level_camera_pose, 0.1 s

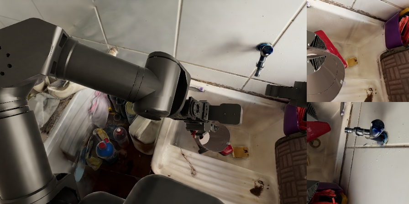R 361 467 271, 12 81 57, 99 -4 -15, 94. L 198 610 229, 59 80 12, -17 27 -95, 9. Camera 751, 0 89 45, 100 0 0
R590617318512581557599496485094 L550652307559580512483527405009

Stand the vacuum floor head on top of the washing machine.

L550645307560579512483528405000
